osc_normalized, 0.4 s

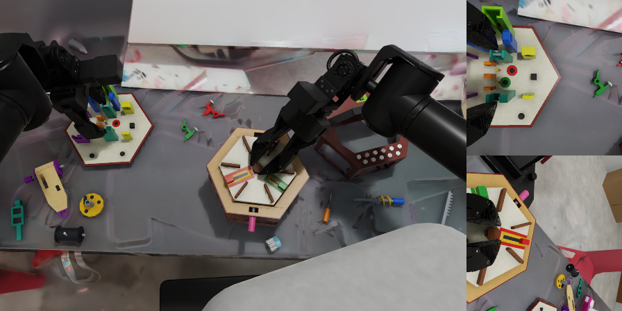R 377 -6 148, -45 63 -63, 82 58 -1, 20. L 532 341 69, -2 -17 -98, -100 -2 3, 73. Camera 151 56 914, 31 -2 -95, -5 -100 0

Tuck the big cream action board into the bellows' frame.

[0.007, -0.002, -0.026, 0.003, -0.003, 0.003, 1.00, 0.000, 0.000, 0.000, 0.000, 0.000, 0.000, 0.33]
